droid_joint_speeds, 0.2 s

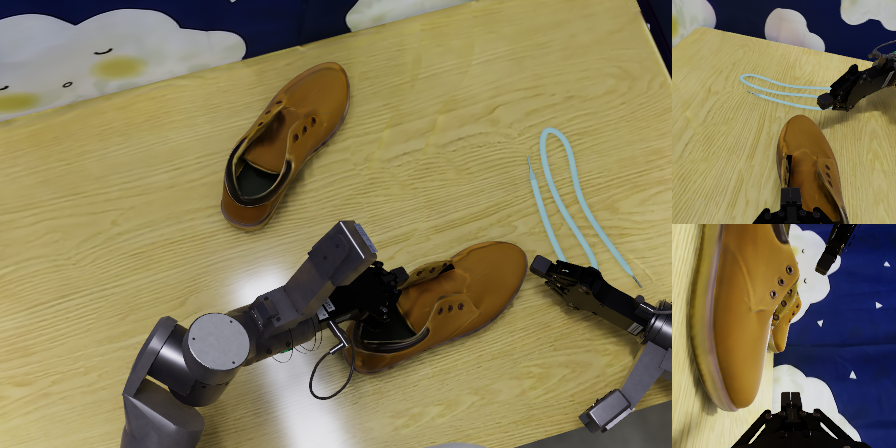R joints -52 36 23 -101 -78 -46 -38, 279 -288 85, 74 66 -10, 11 3 99, 0. L joints -8 20 41 -121 -8 51 -36, 301 -119 126, 17 -85 -49, -96 -26 11, 0. Camera 104 12 1051, 29 -8 -95, -27 -96 0

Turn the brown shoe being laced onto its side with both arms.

[-0.29, 0.00, 0.20, 0.13, -0.26, -0.02, -0.57, 0.42, -0.01, -0.01, 0.01, 0.00, 0.02, 0.04, 0.00, 0.56]
